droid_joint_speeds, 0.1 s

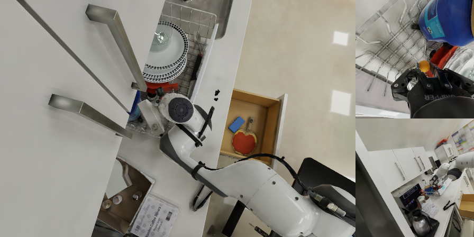R joints 3 72 -27 -49 22 139 104, 864 -176 82, 34 -18 -92, 79 -48 38, 38. Camera 688 9 938, 10 -18 -98, -87 -50 0

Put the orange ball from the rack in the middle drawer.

[0.12, -0.50, -0.08, -0.42, -0.03, -0.13, -0.08, 0.56]
